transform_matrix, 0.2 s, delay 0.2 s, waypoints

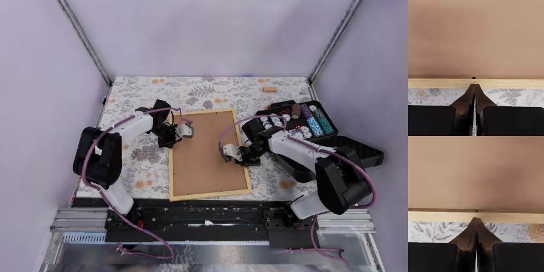R 214 -149 39, -5 39 -92, 99 11 -1, 1. L 306 173 43, 3 -40 -92, -99 -10 1, 1. Camera -121 11 854, 51 2 -86, 0 -100 -2
right matrix: -0.093 0.994 -0.055 0.214 0.913 0.107 0.394 -0.149 0.398 -0.013 -0.917 0.039; gripper: 0.001
left matrix: 0.098 -0.995 0.033 0.306 -0.911 -0.103 -0.399 0.173 0.400 0.009 -0.916 0.043; gripper: 0.001

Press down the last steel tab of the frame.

right matrix: -0.069 0.997 -0.045 0.213 0.915 0.081 0.396 -0.149 0.398 -0.013 -0.917 0.027; gripper: 0.000
left matrix: 0.099 -0.995 0.029 0.307 -0.911 -0.102 -0.399 0.173 0.399 0.013 -0.917 0.031; gripper: 0.002
